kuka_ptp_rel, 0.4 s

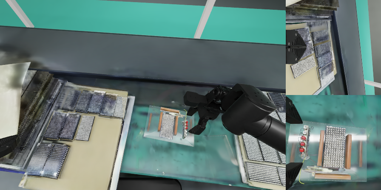R joints -58 -66 62 -125 -11 63 79, 385 -230 82, -11 23 -97, 99 -9 -13, 84. L joints 36 25 81 -146 25 65 -75, 265 453 232, 76 -31 -57, -37 -93 1, 0. Camera 163 -4 740, 50 1 -87, 1 -100 0

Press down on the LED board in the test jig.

R: PTP_REL {A1 -10.63, A2 7.46, A3 12.69, A4 6.58, A5 -1.22, A6 8.11, A7 2.58}
R: GRIP(84.4)
